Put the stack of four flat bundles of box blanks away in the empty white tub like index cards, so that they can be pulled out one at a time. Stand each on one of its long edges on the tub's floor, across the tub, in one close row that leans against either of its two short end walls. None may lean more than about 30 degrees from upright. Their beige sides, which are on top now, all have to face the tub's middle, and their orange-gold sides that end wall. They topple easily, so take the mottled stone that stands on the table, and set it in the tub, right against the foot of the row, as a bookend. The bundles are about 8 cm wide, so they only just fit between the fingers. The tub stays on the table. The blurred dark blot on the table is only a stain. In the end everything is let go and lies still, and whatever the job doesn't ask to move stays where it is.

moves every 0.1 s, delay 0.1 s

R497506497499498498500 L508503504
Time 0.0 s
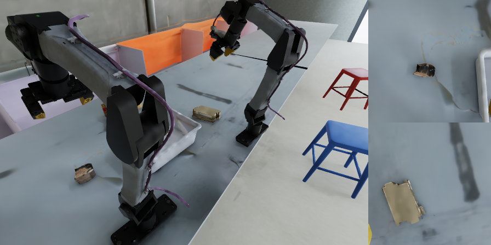C537 R546574482470589534573499568093 L415574361464586536572501569093

R495511495498497497500 L516506509500500498500
R489527488495493493500 L535513520499499496500
R483539482493489490500 L550515526499497496500
R478549478491486486500 L561517530500495496500
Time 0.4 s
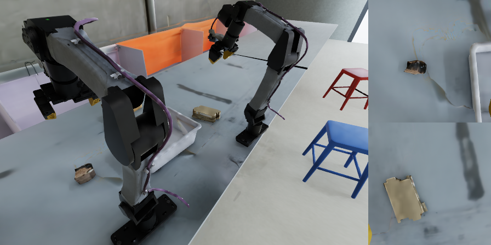C537 R544579480471591529570499571093 L422578367470589535575500566093

R477553479491485485500 L562518528500491496500
R476556480491485484500 L559520528500488495500
R478557480491485483500 L556521529500486495500
R480557482492486484500 L555522530500486495500
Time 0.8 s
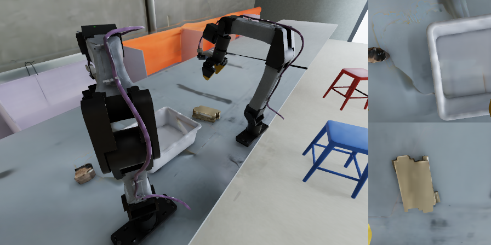C537 R536597471482598512556500583093 L446585378477591534578497562093

R483558484493486485500 L554525533499486495500
R491553490495489488500 L549524531499486495500
R496547495496491490500 L544521528500487496500
R500533500498493494500 L530514521501488497500
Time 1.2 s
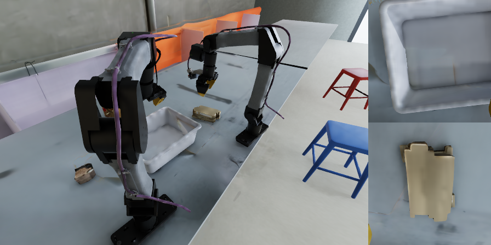C537 R530615466495600501545501589093 L466593388481594529575494566093

R500523501499494495500 L520508515502490498500
R502513500500495496500 L508501509502492500500
R503507499500497497500 L502497505502494501500
R505505497500497496500 L499495503502496502500
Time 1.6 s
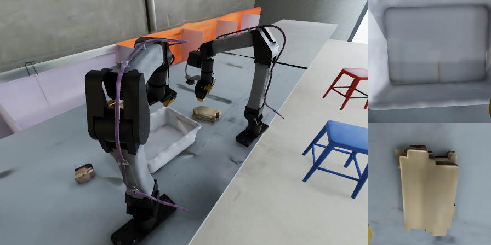C537 R529621467497600501542501591093 L474597392482595527570492571093

R505504496499498496500 L498494502502498502500
R506504496499498496500 L498494502502498502500
R506504496499498496500 L498494502
R506504496499498496500 L499495501
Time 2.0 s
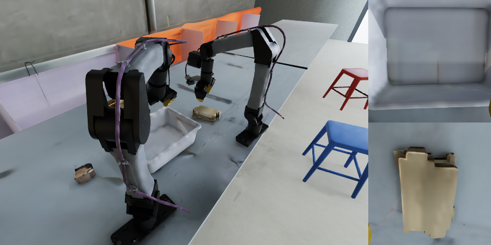C537 R529622468497600501541500591093 L474597393482594528568492572093

R505503496499499496500 L499498500
R504502497499499497500
R504501497
R504500497
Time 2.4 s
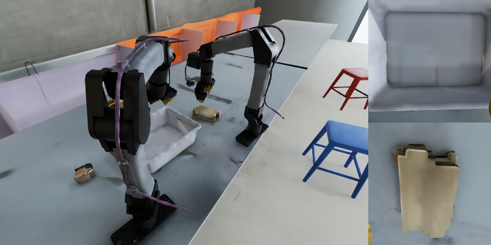C537 R529623467499600501540499592093 L473595393480593529568491573093

R503500498
R502500498
hold
hold
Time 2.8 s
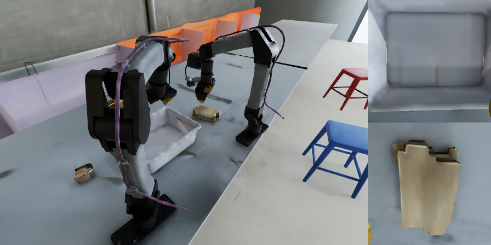C537 R530623467500600501539499592093 L473595393480593529568491573093

hold
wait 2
R500509500500502500500
R500519499500503500500
R499535499500504501500
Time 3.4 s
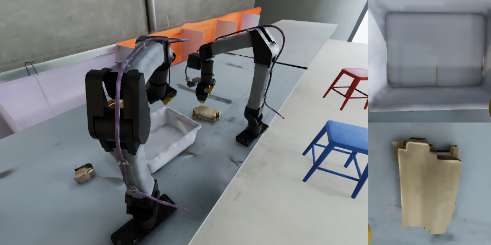C537 R531624466502600499539500592093 L473596393480593529568491573093

R494545502501505503500
R490549506503505505500
R486549509504505506500
R483539511505504508500
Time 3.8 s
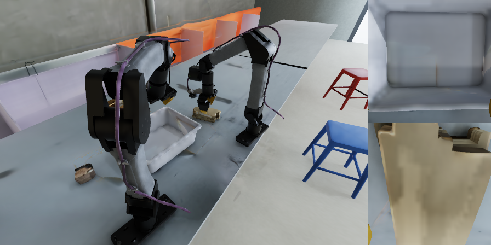C537 R534639463507600495540501591093 L473596393480593529568491573093

R482530512506504508500
R483519512506504508500
R484513510505503507500
R487507509504503506500
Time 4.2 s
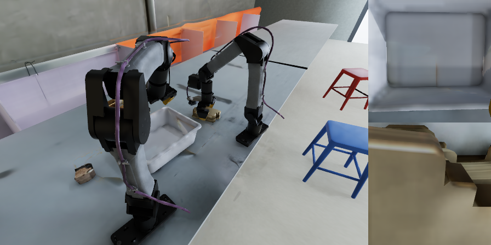C537 R533648464505600497541501591093 L473596393480593529568491573093

R489503507503503505500
R491501506503503504500
R492501505502503504500
R493501505502503504500
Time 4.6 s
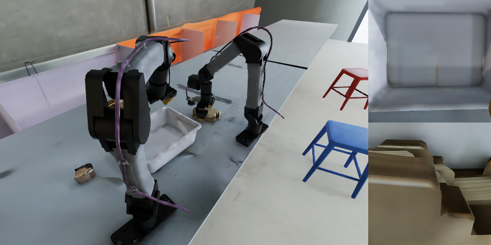C537 R532650465503600498541500591093 L473596393480593529568491573093

R493500505502503503500
R495500504501503503500
R496500503501502502500
R497500502
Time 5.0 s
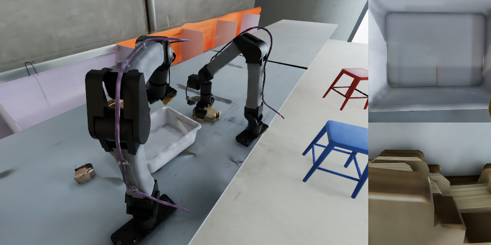C537 R531650465501600500543500590093 L473596393480593529568491573093

hold
hold
hold
hold
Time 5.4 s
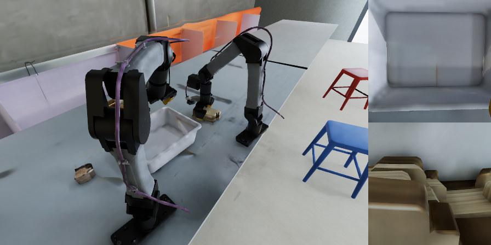C537 R530650466500600501543499590093 L473596393480593529568491573093

R501502499
R501504499
R501504499
R501503499
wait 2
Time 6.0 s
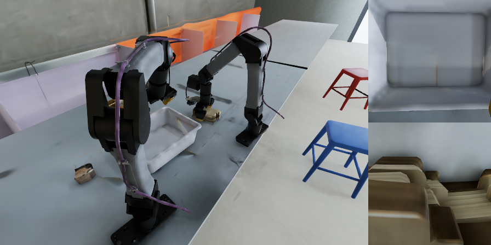C537 R530651466500600500543499590093 L473596393480593529568492573093

hold
R500501500500500500495 L501500501500501500495
R500501500500500500495 L501499501500500499495
R500501500500500500490 L503498503502501498490
R500501500500500500490 L504497505503501496490
R501501500500500500490 L507495508505501494490
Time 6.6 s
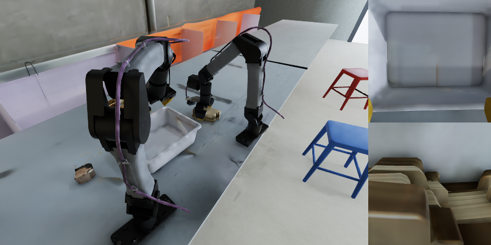C537 R530651466500600500543500590084 L473596393480594529568492573084

R501501500500500500490 L509494511507501492495
R501494500498501500490 L512491515510501490500
R501487499497501501495 L513489518513501489500
R501467499495502503495 L514487520514501487500
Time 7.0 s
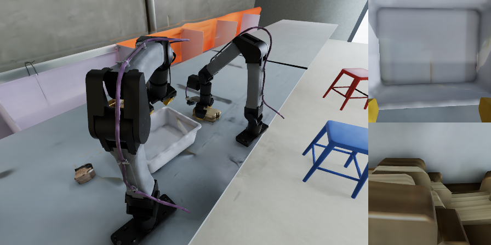C537 R530651466500600500543500590079 L476596395485594531568487572077

R500448499492503505495 L514485521516500486500
R497423498489504508505 L514481522518500485500
R493406496487504512500 L514479522518499485500
R485406480482505514500 L514477522518499485500
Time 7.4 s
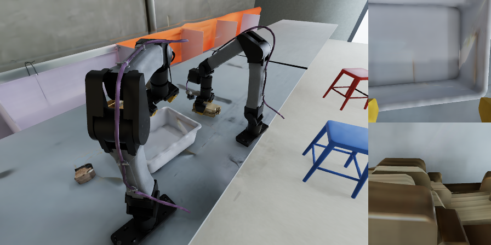C537 R529640467496600494548507588079 L480596399495592538567475570077

R480413463476505514500 L514477523518499486500
R469433443471505515500 L512478521517499486500
R459447433469508516500 L511478520517499487500
R448460425469508517500 L509477518516499488500
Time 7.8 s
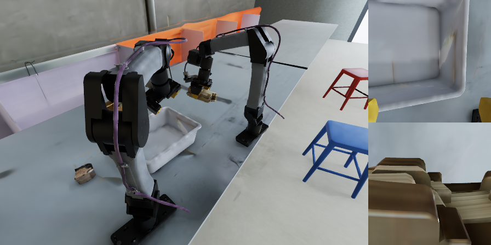C537 R520619462480596479550529582079 L483595403504589546564463567077

R441465427469510518500 L509477517515500489500
R435466432470512520500 L507477516514500490500
R431467437471513522500 L506478514514500491500
R435470442472512521500 L505479512512499492500
